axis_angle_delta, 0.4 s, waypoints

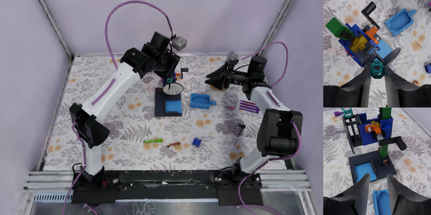R 386 -188 236, 31 95 -8, 95 -31 0, 29. L 371 -16 295, 53 -51 -68, -70 -72 0, 21. Camera -192 20 958, 51 0 -86, -1 -100 0

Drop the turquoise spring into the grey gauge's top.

right position: 0.0 0.0 0.0; rotation: -0.21 -0.98 0.05 0.2; gripper: 3.0
left position: 0.1 -0.1 -0.4; rotation: -0.61 -0.62 -0.50 0.5; gripper: 1.0
